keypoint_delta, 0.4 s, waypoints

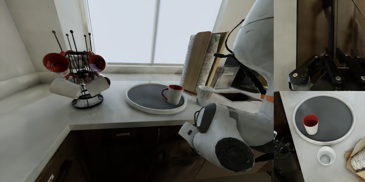R 313 448 350, 25 70 67, 8 67 -74, 19. Camera 336, 1 42 91, 100 -3 0

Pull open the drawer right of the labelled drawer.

R502506506501499501501505494
